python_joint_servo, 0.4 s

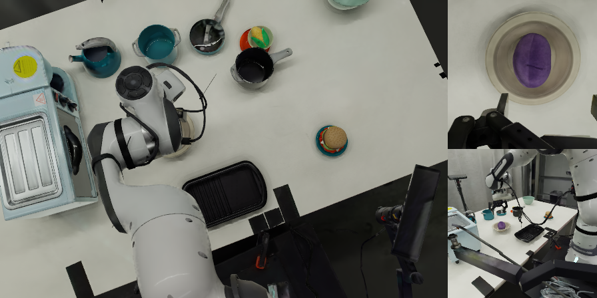R joints 8 24 -11 -107 8 133 19, 643 -23 143, 2 2 -100, 44 90 3, 88. Camera 375 -92 1113, 12 -6 -99, -42 -91 0
arm.servo_j([0.139, 0.425, -0.198, -1.865, 0.137, 2.314, 0.329])
arm.gripper.move(0.088)

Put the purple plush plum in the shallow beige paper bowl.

arm.servo_j([0.159, 0.405, -0.216, -1.886, 0.101, 2.294, 0.355])
arm.gripper.move(0.087)
